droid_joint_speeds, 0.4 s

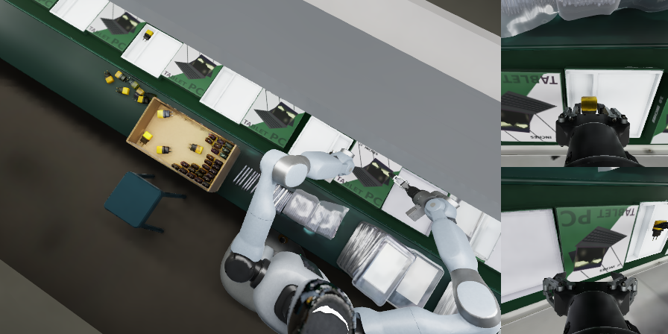R joints -120 -55 56 78 -22 27 1, 660 -237 138, 43 33 -84, 3 93 38, 103. L joints 123 80 -65 -83 5 -18 36, 597 70 86, 32 0 -95, 2 100 1, 38. Camera 137 264 1368, 17 10 -98, 53 -85 0

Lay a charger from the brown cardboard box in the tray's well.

[0.00, 0.00, -0.01, -0.01, 0.00, 0.00, 0.01, 0.00, 0.32, -0.02, -0.18, 0.16, 0.20, 0.07, 0.10, 0.77]
